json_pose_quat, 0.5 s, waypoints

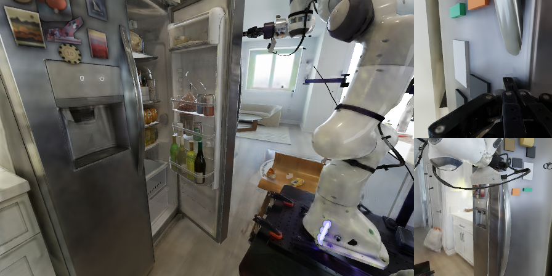R 547 -337 1525, 93 34 -9, -34 94 0, 0. Camera 80 633 1254, 55 -78 -30, -81 -58 2
{"arm": {"position": [0.547, -0.337, 1.525], "rotation": [0.663, -0.128, 0.728, 0.119], "gripper": 0.000}}

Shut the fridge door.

{"arm": {"position": [0.553, -0.241, 1.523], "rotation": [0.647, -0.134, 0.742, 0.117]}}
